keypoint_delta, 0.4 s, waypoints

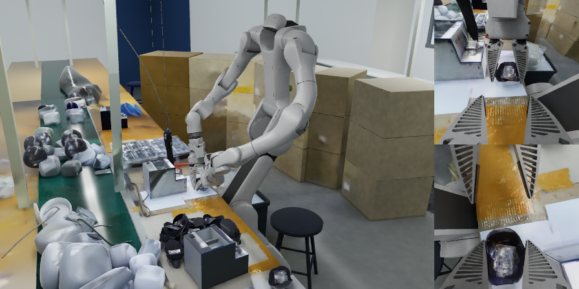R -72 876 1804, 14 95 -29, -97 8 -21, 79. L -46 837 1712, -18 67 72, 96 -6 29, 90. Camera 916, 0 34 94, 100 0 0

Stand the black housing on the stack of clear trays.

R492446542493500490499500506 L500500500496500499504500501
